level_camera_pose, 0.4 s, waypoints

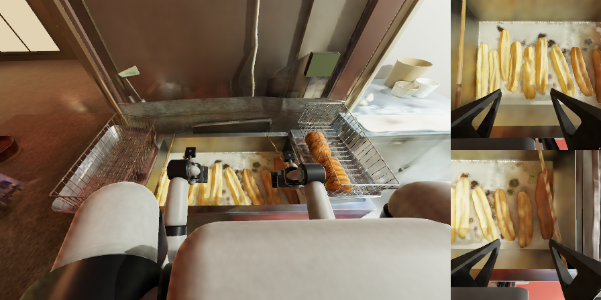R 247 606 378, 0 88 47, 100 0 1, 90. L -149 591 398, -1 87 50, 100 0 1, 89. Base. Camera 841, -1 73 68, 100 2 0
R562651345500588547600500501090 L463648349499587550600500501089 B500500500

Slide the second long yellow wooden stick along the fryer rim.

R562651345500588547600499501089 L463648350 B519494500
